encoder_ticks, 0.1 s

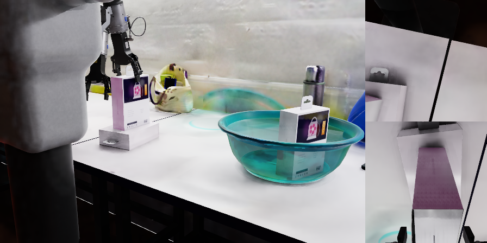R joints 123 -6 -116 -89 20 -6 63, 362 114 210, 25 1 -97, -2 100 1, 69. L joints -113 53 134 -92 -18 -49 -70, 339 246 137, -30 -19 -94, -29 95 -10, 69. Camera -368 -654 333, 77 59 -25, 61 -80 0
3443,1977,724,1033,2272,1985,2767,69,757,2650,3570,1004,1838,1496,1246,69

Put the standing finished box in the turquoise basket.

3430,1978,728,1035,2258,1988,2773,69,757,2650,3570,1004,1838,1496,1246,70
